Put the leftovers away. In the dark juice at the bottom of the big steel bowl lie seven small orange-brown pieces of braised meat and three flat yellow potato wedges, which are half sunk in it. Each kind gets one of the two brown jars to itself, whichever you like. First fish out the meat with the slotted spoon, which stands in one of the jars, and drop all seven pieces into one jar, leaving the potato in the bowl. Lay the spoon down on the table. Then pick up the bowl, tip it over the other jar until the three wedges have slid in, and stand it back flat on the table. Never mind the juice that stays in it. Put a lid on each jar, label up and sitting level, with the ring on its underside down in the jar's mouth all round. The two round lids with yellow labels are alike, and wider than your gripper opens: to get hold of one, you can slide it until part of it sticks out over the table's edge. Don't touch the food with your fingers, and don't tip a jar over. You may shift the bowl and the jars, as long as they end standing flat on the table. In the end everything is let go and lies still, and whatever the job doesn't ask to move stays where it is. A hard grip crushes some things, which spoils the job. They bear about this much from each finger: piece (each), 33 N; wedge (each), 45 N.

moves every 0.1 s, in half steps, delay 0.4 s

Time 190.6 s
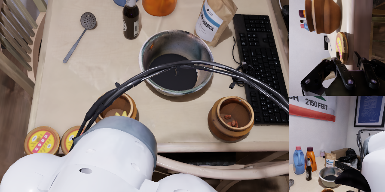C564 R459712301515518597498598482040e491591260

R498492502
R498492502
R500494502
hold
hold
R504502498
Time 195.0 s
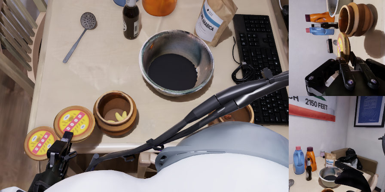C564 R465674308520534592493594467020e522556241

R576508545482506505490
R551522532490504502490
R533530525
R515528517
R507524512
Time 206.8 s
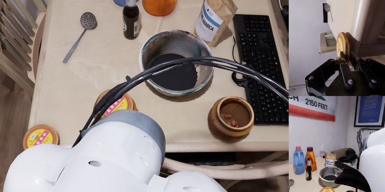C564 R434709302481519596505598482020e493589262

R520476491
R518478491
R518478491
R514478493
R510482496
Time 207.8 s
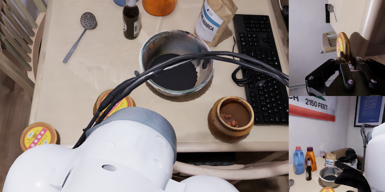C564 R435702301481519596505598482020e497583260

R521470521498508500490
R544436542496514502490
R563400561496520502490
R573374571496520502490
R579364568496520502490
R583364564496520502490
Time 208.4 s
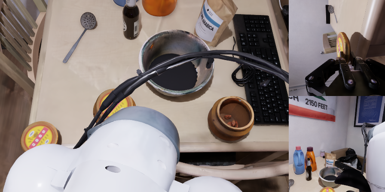C564 R437700303485520597504598480020e500579259

R593376556496524504490
R600390550496526504490
R612410541496532504490
R622426537496538504490
R631444530494544506490
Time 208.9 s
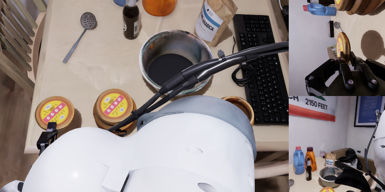C564 R451680317500524597498597476020e515564253

R637456526492546506490
R641464524492548506490
R645468525492550506490
R643472524492550506490
R643476520490550506490
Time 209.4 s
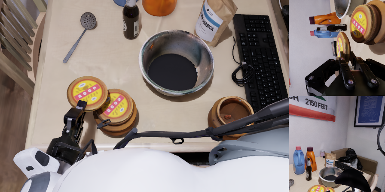C564 R474668325525529592488595473020e527554241

R639484514490546506490
R634490508492544506490
R632498502492542506490
R630502496492540506490
R630506494492540506490
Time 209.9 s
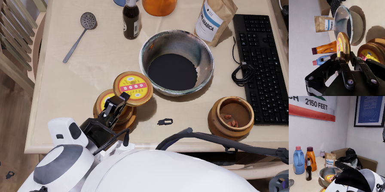C564 R499665328550536579476593473020e533551235

R630508492492538504490
R630508492492538504490
R628510492492538504490
R628510490492538506490
R628510490490538506490
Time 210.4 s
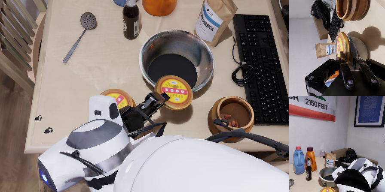C564 R527667327570542558464590477020e538549232

R622512492490536504490
R614512493492534504490
R598518496492530504490
R584524496494526502490
R560532501494516502490
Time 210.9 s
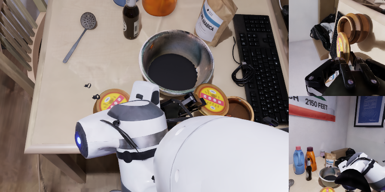C564 R551670325580548536455588483020e541549233

R540542504494510500490
R522536509496504500490
R513526511
R507514516
R505508518
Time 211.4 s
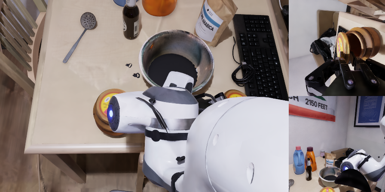C564 R566674323583551522451586488020e543549235

R505506520
R505506520
R505506516
R503506512
R500502508
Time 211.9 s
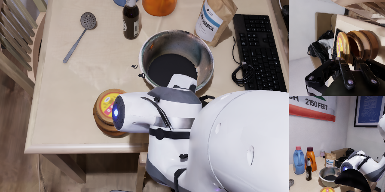C564 R567676322583552521450586486020e544550238

hold
R500496500
R500494498
R502494496
R502494496
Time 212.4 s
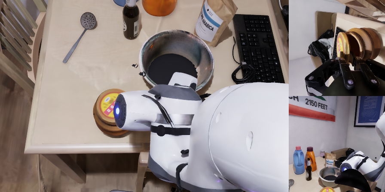C564 R568677324583551521450586487020e544550240

R500494496
R500496498
R500496498
hold
hold
hold
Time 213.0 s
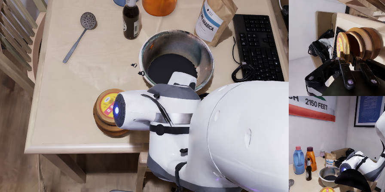C564 R568677324583551521451586487020e544550241

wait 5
R502498496
R502500496
R502502496
R502504496
R502504496498500498516
R502504496498500498516
R502504496498500500516
R500504496498500500508
R500504496
R500504496
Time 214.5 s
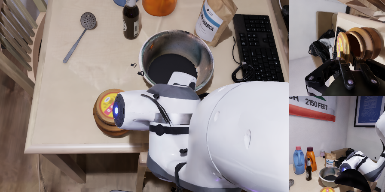C564 R568677324584550521451586487028e544550241

R500504498
hold
hold
hold
hold
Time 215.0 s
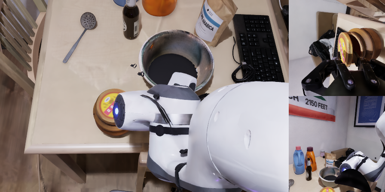C564 R568677324584550521452587487036e544550241

R494506498
R490510498
R478512495
R468510491
R457502488
R451492488
R445470488
R440452491
R450432494502502500539
R464416498502500500539
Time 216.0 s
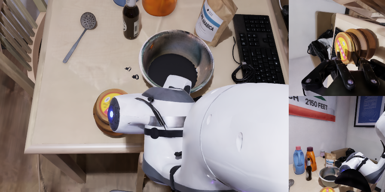C564 R564678322583551521451586485036e543550240

R476408497502500500536
R484404497502500498527
R488428497500500498517
R492452496500500498507
R496474496
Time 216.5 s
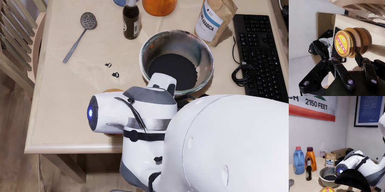C564 R555670321584551521451586487058e542549235

R498488496
R498492496
R498492496
R498492498
R498492500
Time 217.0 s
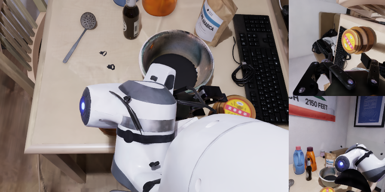C564 R554662321584550522451587487075e542548227

R498492502
R500494502
R502498504
R502500502
hold
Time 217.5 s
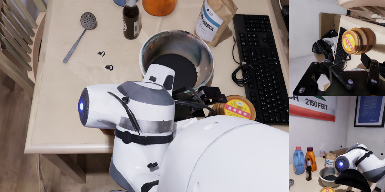C564 R553661320584550521452587487075e542548227

hold
hold
hold
hold
hold
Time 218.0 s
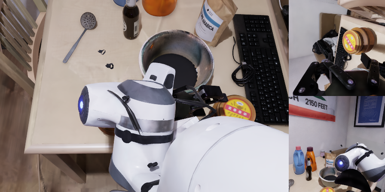C564 R554660320584550521452587487075e542548226

hold
hold
hold
hold
hold
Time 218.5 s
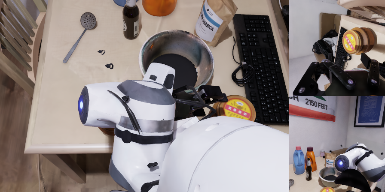C564 R554660320584550521452587487075e542548226

hold
hold
hold
hold
hold
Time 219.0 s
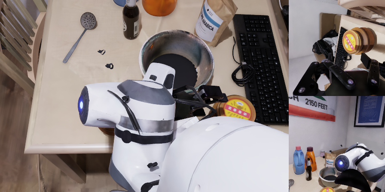C564 R554660320584550521452587487075e542548226

done
